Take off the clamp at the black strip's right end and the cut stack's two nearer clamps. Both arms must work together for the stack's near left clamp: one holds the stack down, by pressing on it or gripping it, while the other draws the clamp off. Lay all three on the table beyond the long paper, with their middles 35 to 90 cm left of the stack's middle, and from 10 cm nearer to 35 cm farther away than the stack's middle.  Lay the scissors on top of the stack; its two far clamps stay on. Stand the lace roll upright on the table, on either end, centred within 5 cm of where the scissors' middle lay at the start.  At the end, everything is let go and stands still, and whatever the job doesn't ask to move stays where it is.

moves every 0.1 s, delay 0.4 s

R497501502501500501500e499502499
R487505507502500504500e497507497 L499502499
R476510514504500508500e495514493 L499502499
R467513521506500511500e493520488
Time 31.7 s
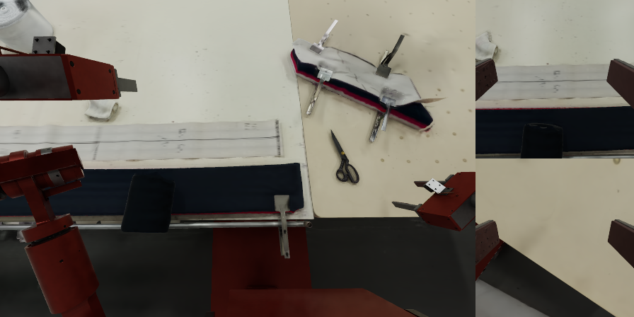C573 R634655274494598521578492563094e675634246 L439575310501581558600498500094e410572265

R461515526508501513500e491525484
R459515529510502514500e489528479
R461514532512502515500e488531475
R465512534513503514500e487531471
R471510533514505513500e487529469
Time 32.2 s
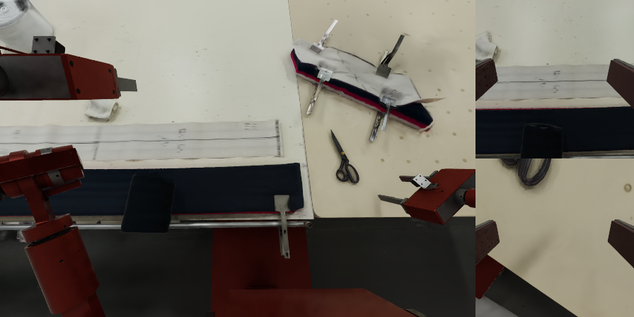C573 R622660282480594529579498561094e673640241 L439575310501581558600499500094e410572265

R478507531515506511500e487527466
R486506528514507509500e487524466
R492505524513507507500e488520467
R498504520512506505500e489517470
R501503515510505503500e490513474
